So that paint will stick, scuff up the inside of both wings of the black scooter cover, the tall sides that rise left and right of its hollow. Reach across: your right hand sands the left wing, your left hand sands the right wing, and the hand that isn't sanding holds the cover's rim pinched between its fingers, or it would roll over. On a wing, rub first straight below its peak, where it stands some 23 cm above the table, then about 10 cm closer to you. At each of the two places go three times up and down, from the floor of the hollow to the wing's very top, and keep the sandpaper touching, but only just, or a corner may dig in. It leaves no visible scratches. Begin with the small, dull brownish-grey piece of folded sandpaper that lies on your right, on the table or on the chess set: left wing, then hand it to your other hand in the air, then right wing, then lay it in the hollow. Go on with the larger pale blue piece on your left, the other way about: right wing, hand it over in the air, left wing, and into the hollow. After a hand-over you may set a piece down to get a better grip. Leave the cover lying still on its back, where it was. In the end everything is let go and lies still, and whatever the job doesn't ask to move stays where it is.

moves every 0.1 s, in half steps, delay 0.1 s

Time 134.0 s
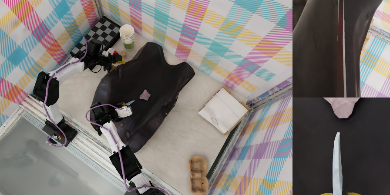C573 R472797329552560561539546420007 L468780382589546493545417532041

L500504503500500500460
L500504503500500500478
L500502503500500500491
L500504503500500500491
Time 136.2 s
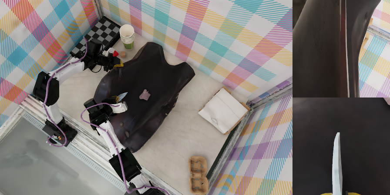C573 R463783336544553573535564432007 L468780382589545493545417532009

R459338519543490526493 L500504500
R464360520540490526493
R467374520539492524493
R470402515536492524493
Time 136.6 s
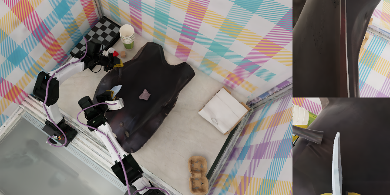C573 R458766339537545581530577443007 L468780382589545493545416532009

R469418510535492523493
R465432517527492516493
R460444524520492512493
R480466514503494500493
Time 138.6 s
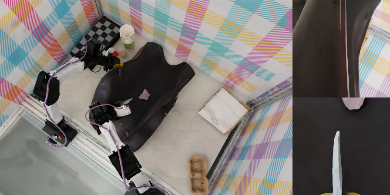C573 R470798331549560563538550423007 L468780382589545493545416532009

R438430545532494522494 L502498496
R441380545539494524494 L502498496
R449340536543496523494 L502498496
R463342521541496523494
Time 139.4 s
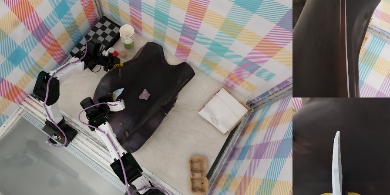C573 R459770339537549579531574440007 L468780383589545493545416532009

R473374518539494522494
R476400512538494520494
R474414509537494521494
R469426516530494517494
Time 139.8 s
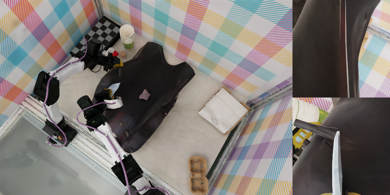C573 R456763341534543584527581448007 L468780382589545493545416532009

R464440523519496510494
R485464513504498499494
R506490500490500488494
R530554477473502478494
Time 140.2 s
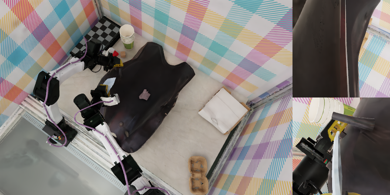C573 R452756344531538587523586455007 L468780382589545493545416532009

R541592468464504473494
R539610469468504478494
R542624472473506481494
R543634474476506484494
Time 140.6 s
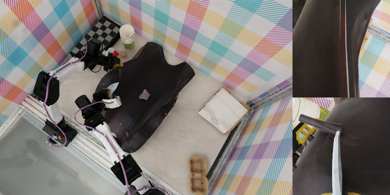C573 R457766340538545581531576443007 L468780382589545493545416532009

R540646474473504486494
R533632480477504491494
R531614487481504493494
R537598479478504493494
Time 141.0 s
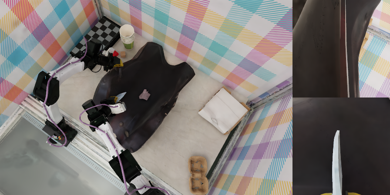C573 R462785335544553572537562431007 L468780382589545493545416532009

R544590468472502492494
R547564468477504491494
R548544467478506487494
R536530475484506490494
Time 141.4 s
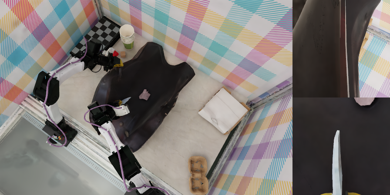C573 R468795332548558566539554425007 L468780382589545493545416532009

R526526478488504492494
R520522483492502494494
R517520486493502495494
R517520486493502495494
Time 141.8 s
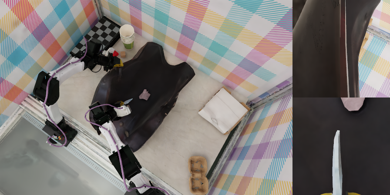C573 R469796331549559564539550423007 L468780382589545493545416531009

R517520486493502495494
R515516487495502497494
R510508494
R506502498
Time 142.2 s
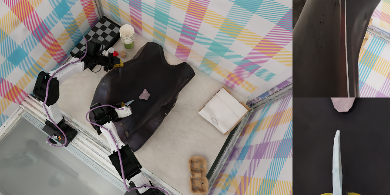C573 R471799329551560562540547421007 L468780382589545493545416532009

hold
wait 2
R479470512518498511494
R460442524534496521494
R437428543539494524494
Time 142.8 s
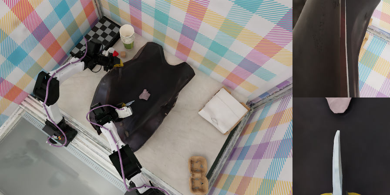C573 R472800329551560562539547421007 L468780382589545493545416532009

R418410564543492526494
R423360558547494528494
R436322549552496527494
R450320534546496524494
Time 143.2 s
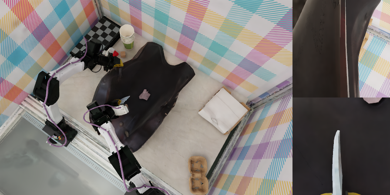C573 R465792334546556569537559428007 L468780382589545493545416532009

R452312527546494524494
R454312529548494525494
R455322525548494525494
R460340524546494524494
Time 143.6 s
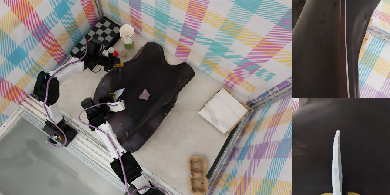C573 R459772339539548579531574440007 L468780382589545493545416532009

R461350522546494526494
R463374518545494525494
R463390515543492526494
R454400523535492520494
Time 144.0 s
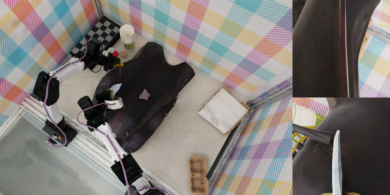C573 R457764341536541584527582449007 L468780382589545493545416532009

R446416530526492515494
R469440519510494502494
R491472508495496491494
R514532486476500481494
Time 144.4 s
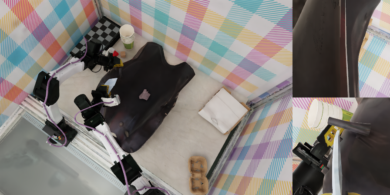C573 R453757344534537587523586455007 L468780382589545493545416532009

R523568475468502478494
R523584478473502481494
R524594482480504486494
R527612482480504488494
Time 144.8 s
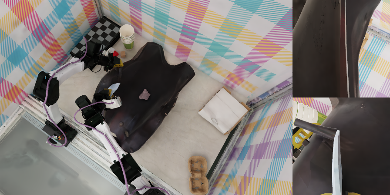C573 R457766340539544581531577444007 L468780382589545493545416532009

R524620482481502493494
R521610488484502493494
R518600493486500496494
R519582492483500496494
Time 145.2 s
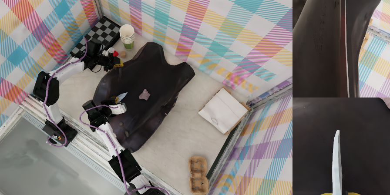C573 R464786334547551572537563431007 L468780382589545493545416532009

R524574482478498495494
R527552480476500494494
R532540476474502491494
R497494456485490473494
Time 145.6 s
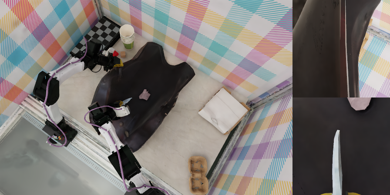C573 R469796331550557566539553425007 L468780382589545493545416532009

R461454436495478457494
R431450422504468446494
R411444420512464443494
R418480422512464440494
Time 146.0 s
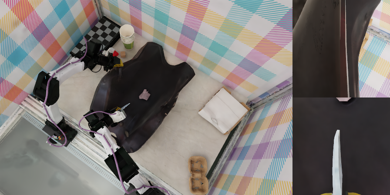C573 R463798321553551567555539427007 L468780382589545493545416532009

R429520426511468436494
R439502468517480462494
R441472511526490491494
R444410539535498520494
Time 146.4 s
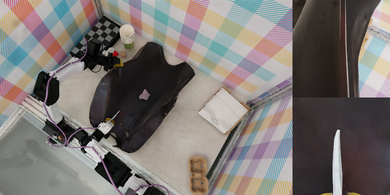C573 R452802309552537577576522439007 L468780382589545493545416532009

R445362552541502533494
R445342549542502540494
R453332540542500543494
R455334533547500552494
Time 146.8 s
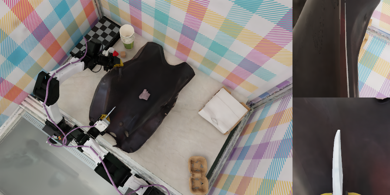C573 R447792314549532581574534442007 L468780383589545494545416531009

R457344526548500556494
R458370522544500552494
R457388521541500549494
R455430530531498537494
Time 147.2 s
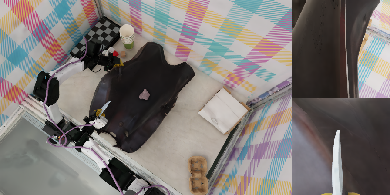C573 R442777318544527586564557449007 L468780383589545494545416531009

R451460541522496529494
R474494525505496509494
R495530504488496486494
R514546488479496476494
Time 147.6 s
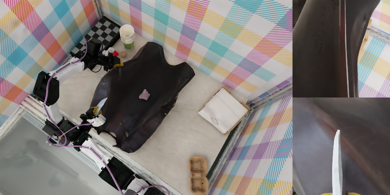C573 R439775321542526587560565452007 L468780383589545494545416531009

R524552479474496470494
R526568472473498468494
R525580468470498468494
R527596470470498468494
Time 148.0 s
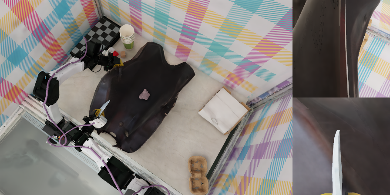C573 R442780318545528585566554448007 L468780383589545494545416531009

R527612470467496468494
R534618466467496468494
R541624465463496469494
R538586470470498473494
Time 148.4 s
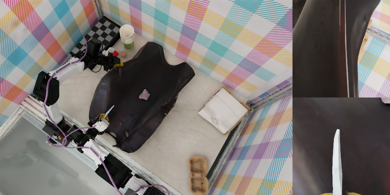C573 R447794313549530582573536442007 L468780383589545494545416531009

R532542478479500481494
R518518487487500488494
R512512490491500492494
R506508495493500495494
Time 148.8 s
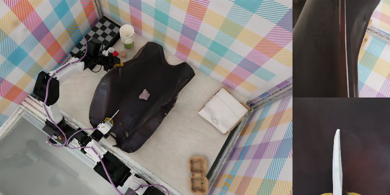C573 R452801310553533579576524439007 L468780383589545494545416531009

R502508496
R502508496
R502506499
R502506499
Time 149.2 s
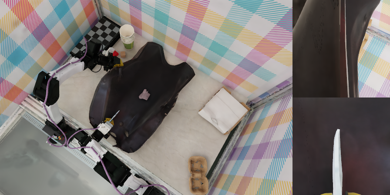C573 R453801310553533578576522439007 L468780383589545494545416531009

R500504500
hold
hold
hold
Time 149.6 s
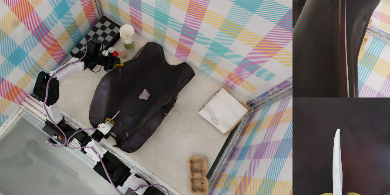C573 R453802309553534578576520439007 L468780383589545494545416531009

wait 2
R476478518512500514494
R453456534522498526494
R441412545530498538494
R433376551536498546494
R443358544536498543494
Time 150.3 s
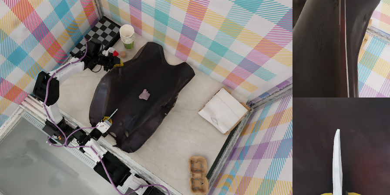C573 R449798312551533579575528440007 L468780383589545494545416531009

R449344538538496544494
R445334534545496556494
R448338528549498561494
R453360525548500556494
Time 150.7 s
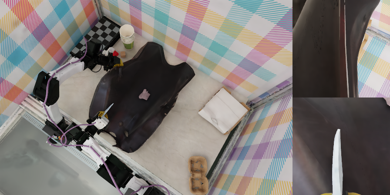C573 R445784317547531583569545444007 L468780383589545494545416531009

R457380521546502551494
R455424528534498537494
R453456537523496527494
R476490521508496506494
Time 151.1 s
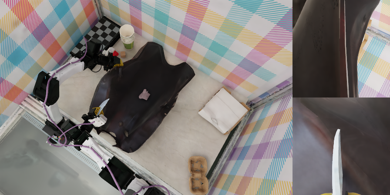C573 R441776321543527586561562450007 L468780383589545494545416531009

R498524501491496487494
R515540484482496476494
R526556475476496468494
R530576467470496465494
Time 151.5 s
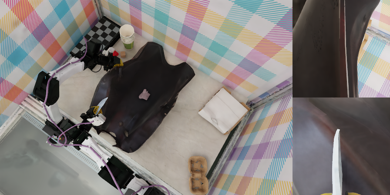C573 R440776321543526586561562451007 L468780383589545494545416531009

R530590461467496465494
R530604464466496466494
R527618467466496466494
R534622466466496469494
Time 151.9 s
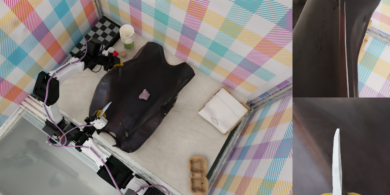C573 R444783317547527584569548446007 L468780383589545494545416531009

R544628462463496469494
R540592464468498475494
R529544473479498481494
R496478501502500506494
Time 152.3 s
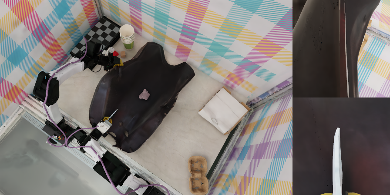C573 R450801312552533579576526440007 L468780383589545494545416531009

R468434522519500526494
R453402534528500536494
R443378544532498541494
R449360538535498541494
